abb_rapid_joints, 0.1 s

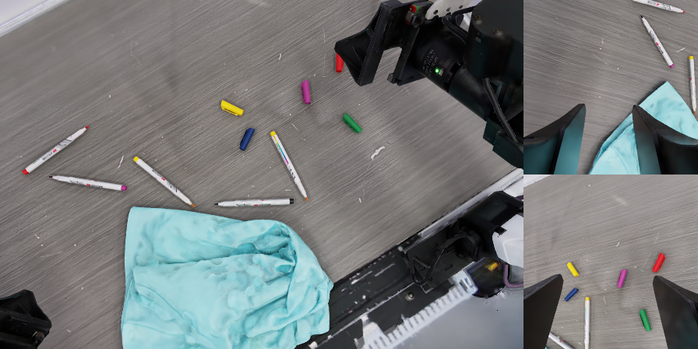R joints 3 51 41 -14 0 23, 314 -273 222, 91 5 -41, -11 -93 -36, 88. L joints -5 48 47 -38 -9 -21, 258 294 201, 78 8 -62, 25 -95 19, 46. Camera 146 0 759, 16 -10 -98, -53 -85 0
T_ROB_R: MoveAbsJ [2.7,51.1,41.4,-14.4,0.4,23.2], vmax, fine, tool0;
T_ROB_R: g_MoveTo 87.8;
T_ROB_L: MoveAbsJ [-5.3,48.0,46.8,-37.9,-9.0,-21.1], vmax, fine, tool0;
T_ROB_L: g_MoveTo 46.2;

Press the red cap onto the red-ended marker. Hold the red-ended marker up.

T_ROB_L: MoveAbsJ [-10.5,63.9,56.3,-40.9,-20.0,-35.6], vmax, fine, tool0;
T_ROB_L: g_MoveTo 34.6;
